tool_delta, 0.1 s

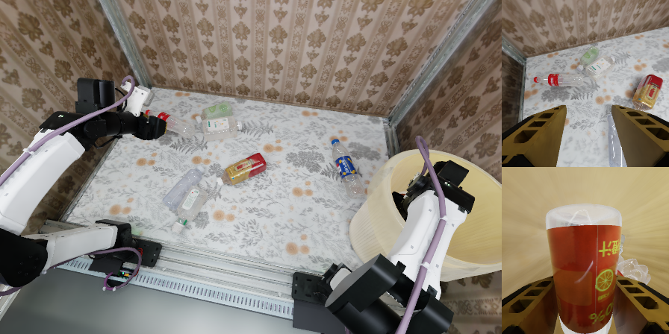R 402 603 218, 27 95 16, 77 -12 -63, 55. L -288 506 484, 33 65 68, 90 0 -43, 61. Camera 751, 0 84 54, 100 0 0

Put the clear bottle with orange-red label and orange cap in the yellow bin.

R500504518495505502459 L500500500500500500501
